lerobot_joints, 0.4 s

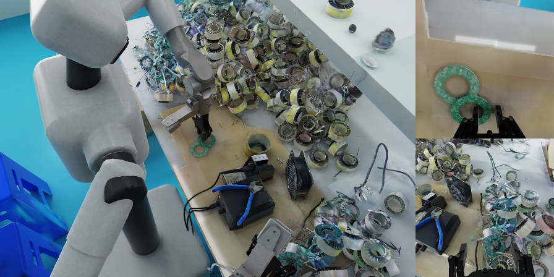R joints -54 31 80 -127 32 42 67, 263 -443 257, 76 30 -58, 37 -93 0, 70. L joints -96 29 126 -108 7 -1 -56, 316 96 11, 0 0 -100, -19 98 0, 26. Camera 18 -611 1018, 25 54 -80, 91 -41 0
{"right_j1.pos": -53.8, "right_j2.pos": 30.7, "right_j3.pos": 79.7, "right_j4.pos": -126.9, "right_j5.pos": 32.4, "right_j6.pos": 42.3, "right_j7.pos": 66.7, "right_grip.pos": 100, "left_j1.pos": -96.1, "left_j2.pos": 28.7, "left_j3.pos": 126.3, "left_j4.pos": -108.1, "left_j5.pos": 6.5, "left_j6.pos": -0.8, "left_j7.pos": -56.3, "left_grip.pos": 37}

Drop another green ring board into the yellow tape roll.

{"right_j1.pos": -53.8, "right_j2.pos": 30.7, "right_j3.pos": 79.7, "right_j4.pos": -126.9, "right_j5.pos": 32.4, "right_j6.pos": 42.3, "right_j7.pos": 66.7, "right_grip.pos": 100, "left_j1.pos": -95.5, "left_j2.pos": 28.6, "left_j3.pos": 126.4, "left_j4.pos": -107.7, "left_j5.pos": 7.0, "left_j6.pos": -0.6, "left_j7.pos": -56.0, "left_grip.pos": 17}
